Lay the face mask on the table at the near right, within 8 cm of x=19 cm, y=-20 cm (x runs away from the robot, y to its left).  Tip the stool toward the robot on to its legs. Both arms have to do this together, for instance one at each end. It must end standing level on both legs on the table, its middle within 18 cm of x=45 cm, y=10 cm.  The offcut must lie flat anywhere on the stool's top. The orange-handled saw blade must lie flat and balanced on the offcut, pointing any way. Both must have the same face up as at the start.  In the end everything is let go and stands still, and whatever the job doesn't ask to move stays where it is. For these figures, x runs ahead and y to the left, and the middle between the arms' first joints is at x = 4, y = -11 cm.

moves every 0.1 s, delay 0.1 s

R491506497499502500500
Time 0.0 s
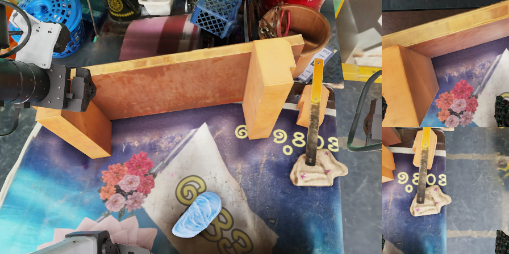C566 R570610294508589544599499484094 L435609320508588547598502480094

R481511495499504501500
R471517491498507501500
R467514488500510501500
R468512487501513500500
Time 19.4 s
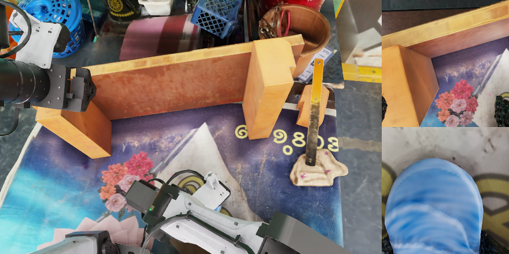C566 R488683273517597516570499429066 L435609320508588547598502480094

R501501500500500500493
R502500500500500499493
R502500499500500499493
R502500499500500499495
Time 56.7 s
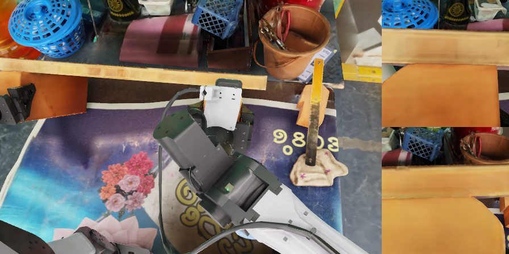C566 R504626314516546588598501482069 L393631336516547587599498483066

R495515464502498498490 L494508460505502499490
R496519462498497498490 L496511457
R496522462495496497505 L496515454500501499504
R497525462493495497500 L496518453
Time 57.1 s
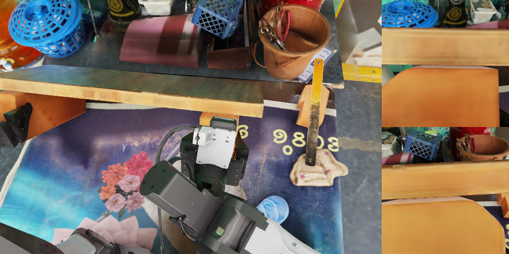C566 R501630303518537591598503479069 L391634327518539590598499481066

R498528462492495496507 L497521452497500498506
R498530463491495496500 L498523453495499496500
R499530466491497496500 L498523456495499495500
R500529468491497496500 L499523459497499493500
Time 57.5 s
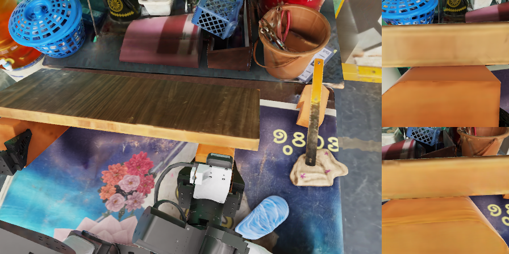C566 R499639290517538591598504480069 L388642314517541589598504479068

R501531474491498497500 L501525465498499492500
R503532479491498497500 L502526471499498491500
R505534489492499497500 L504527481499498491500
R506536496491500497500 L505529489498499491500
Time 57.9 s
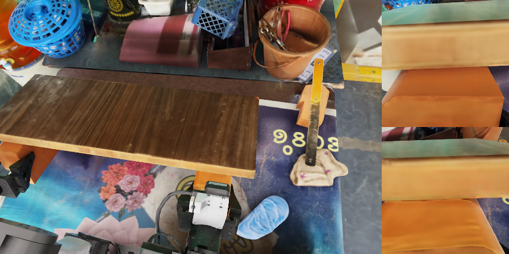C566 R497649282516539591598504482069 L387651305517543589598506479069

R506535502491500497500 L504528496498498491500
R505529505491500497500 L503522500499497490500
R504517507493499496500 L502511502501496489500
R503512509493499496500 L501505504501496488490
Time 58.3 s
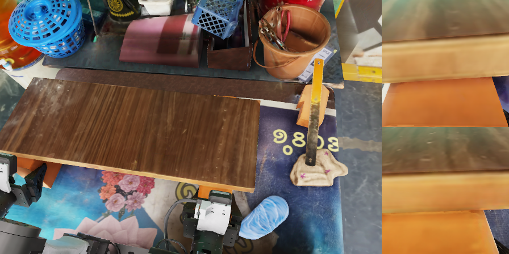C566 R498661280516542589598504481069 L388663303516548586597508477069

R502509510493499496500 L500502505501496487490
R502508511493499496500 L500502505500495487504
R502507510493498496500 L500501504500495488500
R503503509494498496500 L500497503501495488500
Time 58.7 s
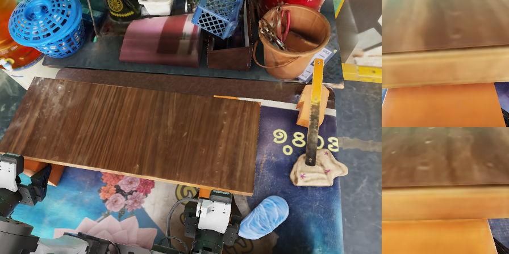C566 R498666281515545588598504481069 L388668304516550585597508477069

R502500509495498495500 L500494503502495487490
R502500510495498495500 L500494504502495487490
R502503510495498495500 L500497505502494487504
R502506510494498495500 L500500504501494487500
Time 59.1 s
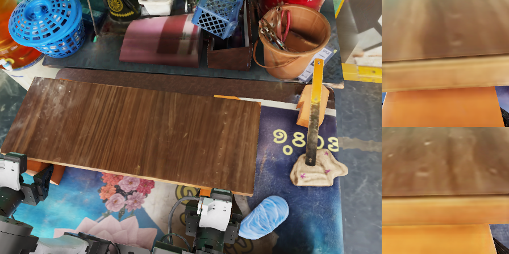C566 R499667282515546588598504481069 L388669305516551585597509477069

R501506508493498496500 L499500503501494487500
R501506506492498496500 L499500501501494487500
R501506505492498496500 L499500500500494487490
R501506505492498496500 L499500500500494487490
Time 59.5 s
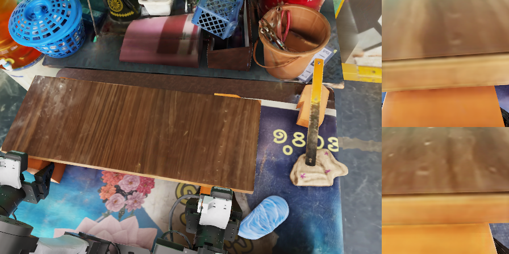C566 R499667283515544588598504481069 L388669306516550585597509476069

R501506505492498496500 L499500500500494487504
R501506504492498496500 L499500500500494487500
R501506504491497496500 L499500499500494487500
R501506504491497496500 L499500499500494487490
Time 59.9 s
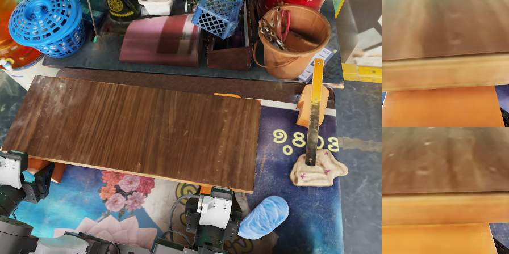C566 R499667283516544589598504481069 L388669306516550585597509476069

R501506504491498496500 L499500499500494487490
R501506504491498496500 L499500499500494487504
R501506504491498496500 L499500499500494487500
R501506504491498496500 L499500499500494487500
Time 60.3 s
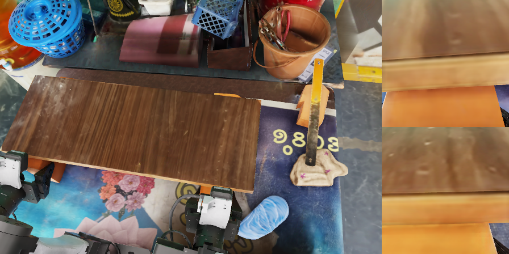C566 R499667283515544589598504481069 L388669306516550585597509476069

R500506504491497496500 L499500499500494487490
R501506504491498496500 L499500499500494487490
R501505503491498496526 L499500499500494487525
R501505503491498496526 L499500499500494487525
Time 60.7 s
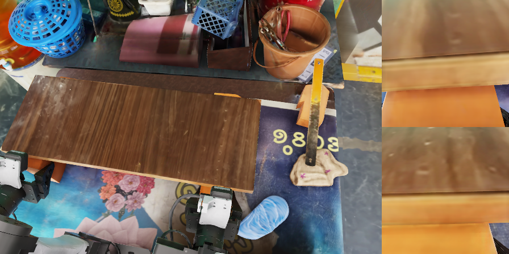C566 R499668284516544588598504480074 L388669306516549585596511476073

R498505501491496496515 L501501497499493484517
R490504496491493497500 L508504495496492477500
R489503495492492497500 L509503495496492478500
R490502496493493497500 L509502495496492478500
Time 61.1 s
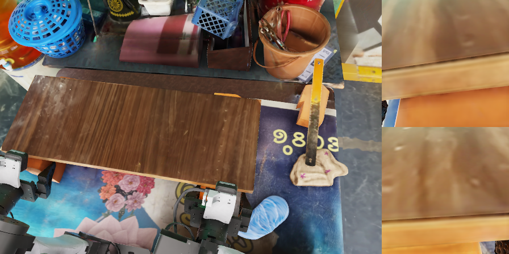C566 R502669285520546587597502477093 L386669307514547587595518475093

R491499497495494498500 L510502495496493479500
R493498498497496499500 L510502495496493480500
R494497499499497500500 L510501496496494482500
R495497500 L510501496497496484500
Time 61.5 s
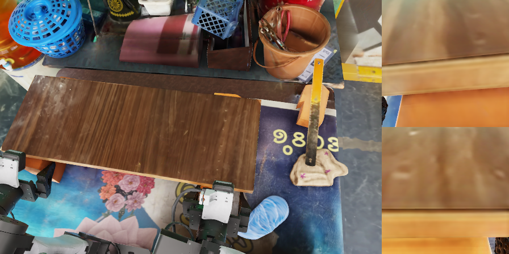C566 R501670285517550585598499481093 L386669307514548587597512478093

R496497501 L511501496497497486500
R497497501 L510502497498498489500
R497498501 L510502498498499492500
R497498501 L510503498499500494500
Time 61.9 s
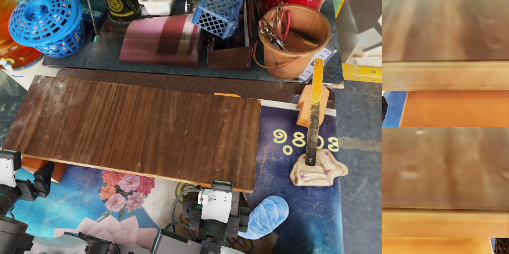C566 R500670284517550585598497482093 L385669307514548587598505481093

R497498501 L509502499499501496500
R498498500 L507502499
R498499500 L506501500
L504501500
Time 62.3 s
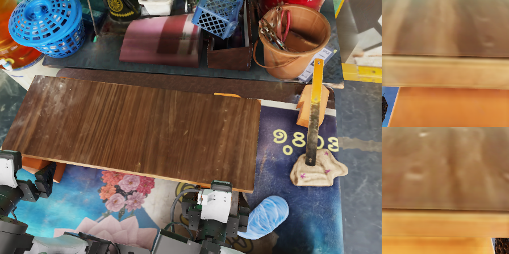C566 R500669284516550585598498483093 L387669306516548586598500482093

L503500500
L503500500
L502500500
L502500500
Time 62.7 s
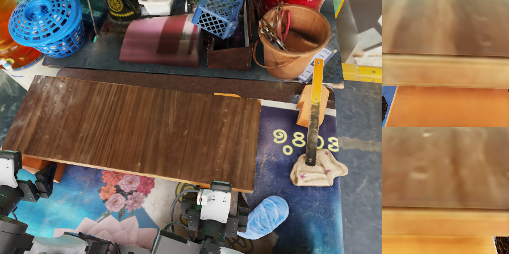C566 R500669284516550585599498483093 L387669306516548586598499482093

hold
hold
hold
hold
hold
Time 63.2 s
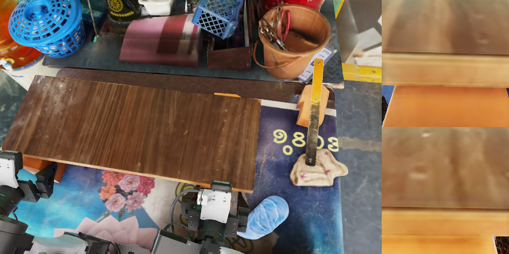C566 R500669284516550585598499483093 L387669306517549586598500481093

hold
hold
R499498491499501499500 L499498495
R497496482498501500500 L498497490499500500500
R496495472496501499500 L497496484
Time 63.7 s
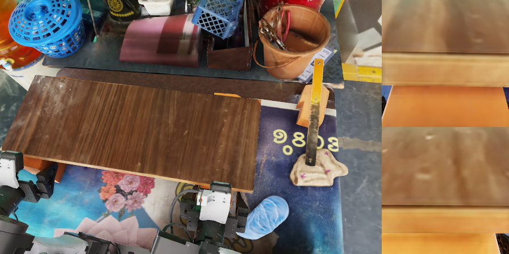C566 R498668283514550585598502483093 L388669306517548586598500481093

R503498467495502496500 L495494482498500501500
R508499464494503495500 L492492482498501502500
R509497463493503495500 L493491482497502502500
R517490467492504496500 L494493481497502501500
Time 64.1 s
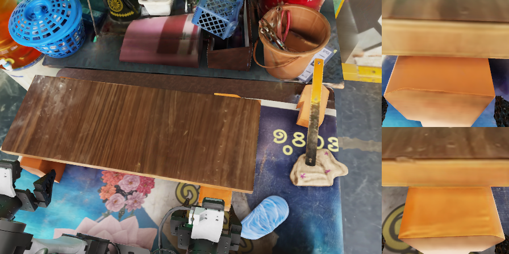C566 R494665274512552585599504484094 L387669300516550585598500481093

R526483471492505496500 L495495480496502500500
R541478479491507493500 L497496480495502499500
R548472485491507493500 L497497480495502498500
R551471493492506493500 L499495482495502497500
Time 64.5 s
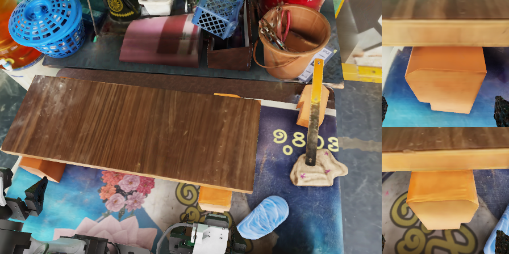C566 R496658266511556582598507482094 L385665295515550585598503481093

R553473498492505492500 L499493484495501496500
R553477505492504491500 L500489487495501496500
R554481511491504489500 L501487490495501496500
R553487518491503488500 L501491492496501497500
